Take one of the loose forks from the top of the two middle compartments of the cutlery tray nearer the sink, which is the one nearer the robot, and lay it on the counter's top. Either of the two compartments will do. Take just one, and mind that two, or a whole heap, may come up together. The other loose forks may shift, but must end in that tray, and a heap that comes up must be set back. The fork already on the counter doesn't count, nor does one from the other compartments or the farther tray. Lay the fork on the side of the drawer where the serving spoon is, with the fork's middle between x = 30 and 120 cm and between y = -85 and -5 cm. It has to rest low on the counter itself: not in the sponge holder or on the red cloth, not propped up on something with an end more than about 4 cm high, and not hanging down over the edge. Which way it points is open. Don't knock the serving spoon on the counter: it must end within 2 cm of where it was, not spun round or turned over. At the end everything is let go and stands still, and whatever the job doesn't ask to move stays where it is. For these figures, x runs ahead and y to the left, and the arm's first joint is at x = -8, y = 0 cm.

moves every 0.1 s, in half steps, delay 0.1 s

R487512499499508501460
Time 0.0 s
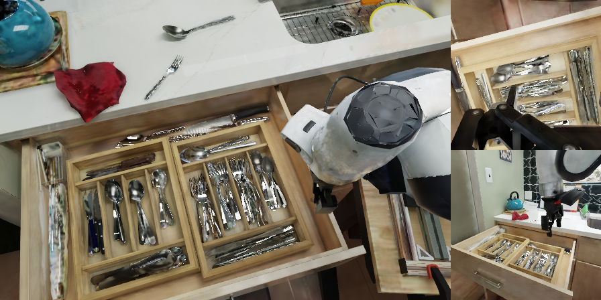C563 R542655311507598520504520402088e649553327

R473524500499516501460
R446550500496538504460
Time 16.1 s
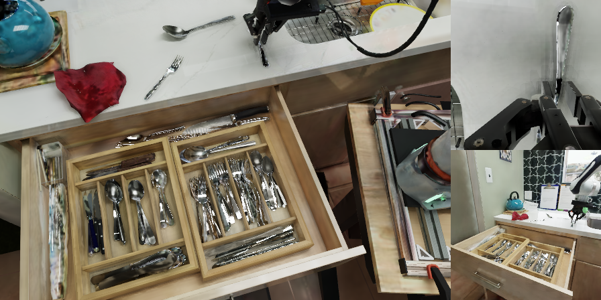C563 R523676427487599495407486467022e611560356

hold
hold
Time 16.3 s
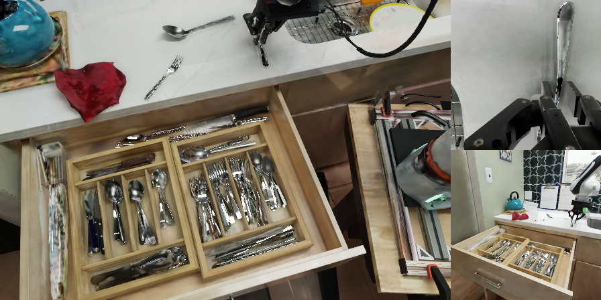C563 R523676428486599495406486468022e610560356

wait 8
R500486497500500500509
R500472497500500500509
R503444494500500500537
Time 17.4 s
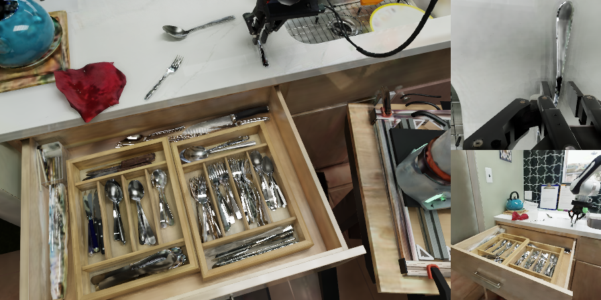C563 R523675428486599496407485468028e611560356

R505422488499500499531
R512400478498500496540
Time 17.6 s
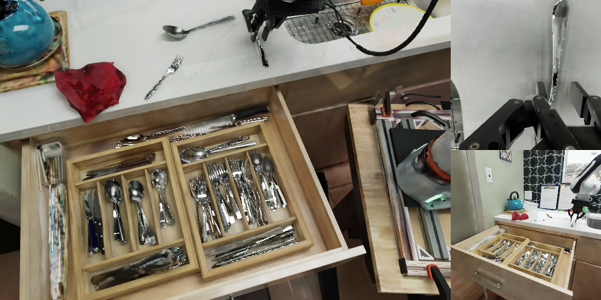C563 R522671428485599496407484467042e612559354

R517390470498500496540
R521400468500502494537
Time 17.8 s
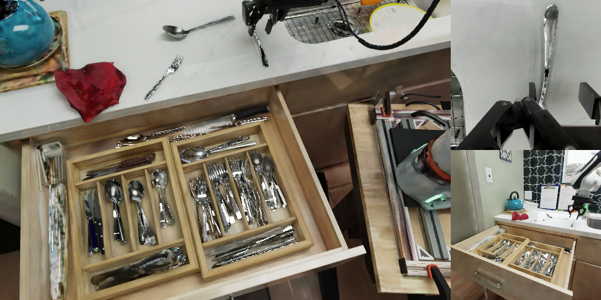C563 R522663426484599495407483467060e615557352

R524414468500502494528
R523440475501502493519
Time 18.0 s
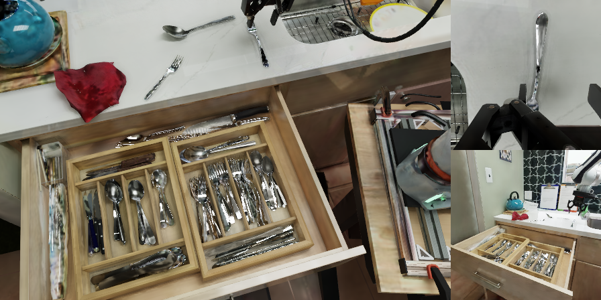C563 R522657424483598495407483466073e618556350

R520460481502502491510
R518482489502502491500
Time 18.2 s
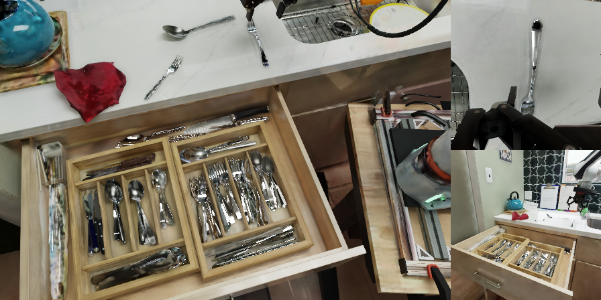C563 R523651422483598494408482466088e620555348

R517494494501504490500
R515500495501504490500
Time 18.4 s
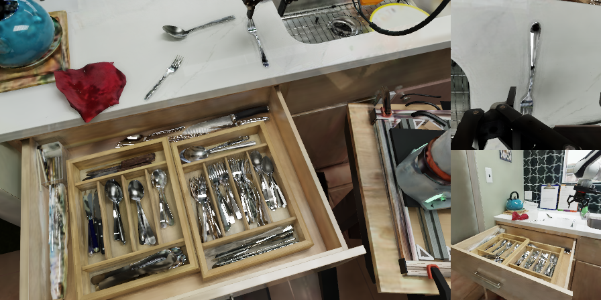C563 R523650422483598494408482466088e621555347

R515502498501504490500
R514502499502502491500
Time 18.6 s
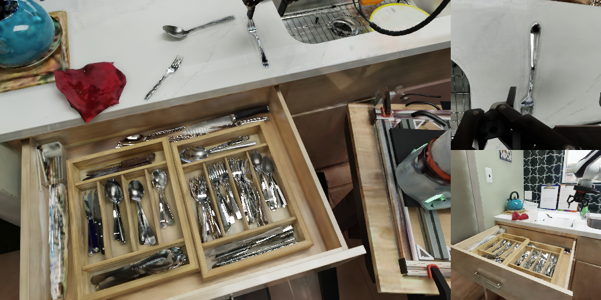C563 R523650422483598494408482466088e621555347

R514502499502502491500
R510500498501502493500
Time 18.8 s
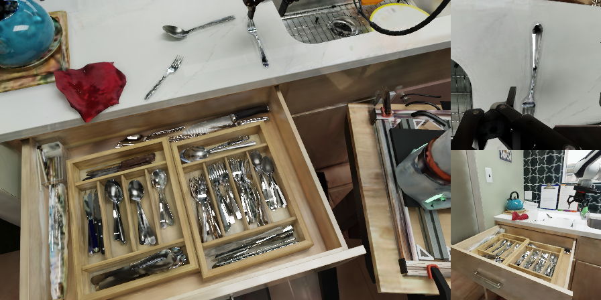C563 R524651422485599495407484467088e621555347

R507498498
R503496500
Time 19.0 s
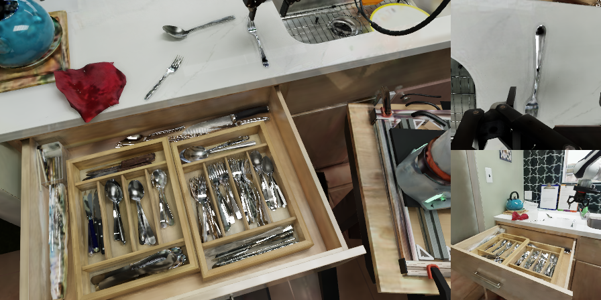C563 R525651421487599495407486467088e621555347

R501496501
hold
